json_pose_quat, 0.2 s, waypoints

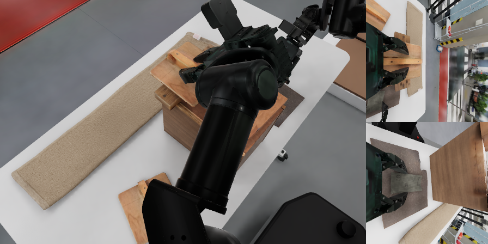R 462 -233 23, 11 68 -72, 99 -16 0, 64. L 552 25 252, 74 -1 -67, 1 -100 3, 47. Camera 234 389 780, 36 -38 -85, -73 -68 0
{"right": {"position": [0.462, -0.233, 0.023], "rotation": [0.242, -0.707, -0.600, -0.285], "gripper": 0.064}, "left": {"position": [0.552, 0.025, 0.252], "rotation": [0.011, 0.914, 0.008, 0.405], "gripper": 0.047}}

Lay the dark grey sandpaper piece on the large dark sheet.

{"right": {"gripper": 0.084}, "left": {"position": [0.552, 0.024, 0.252], "rotation": [0.007, 0.913, 0.010, 0.408], "gripper": 0.005}}
